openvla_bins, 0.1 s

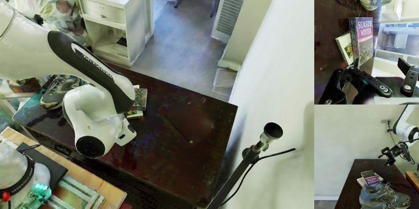R -121 -13 823, 11 -33 94, 8 -94 -34, 89. Camera 806, 0 -58 -82

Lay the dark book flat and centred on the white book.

128 128 128 128 128 128 254
